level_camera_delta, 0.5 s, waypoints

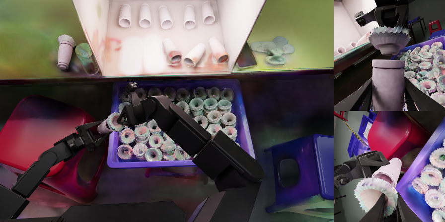R -136 764 318, -74 67 -4, 59 68 45, 17. L -198 810 311, 86 -12 49, 49 42 -76, 46. Camera 750, 3 91 42, 100 -3 0

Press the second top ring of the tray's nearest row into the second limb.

R494505501500500500483 L500500500500500500455
